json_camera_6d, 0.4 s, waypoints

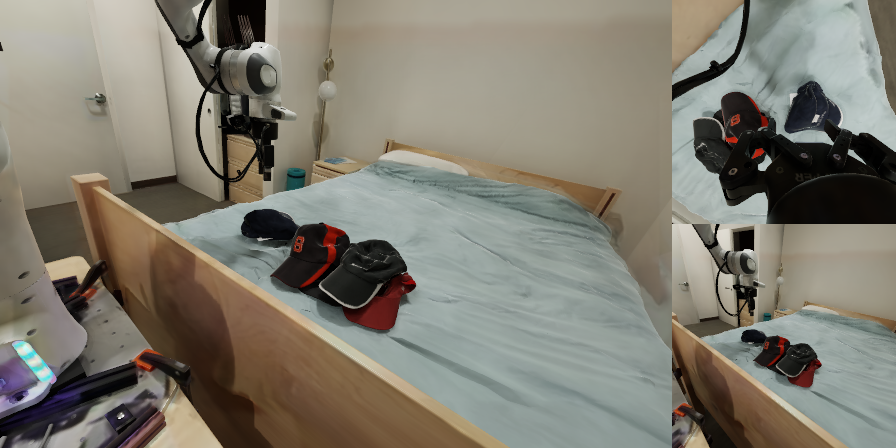R -221 -143 830, -11 93 35, -40 -36 84, 88. Camera 482, 14 -90 -42
{"arm": {"position": [-0.221, -0.143, 0.830], "rotation": [-0.911, 0.051, -0.410, -0.399, -0.364, 0.842], "gripper": 0.088}}

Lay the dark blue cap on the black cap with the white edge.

{"arm": {"position": [-0.239, -0.131, 0.881], "rotation": [-0.937, 0.008, -0.349, -0.326, -0.381, 0.865], "gripper": 0.088}}
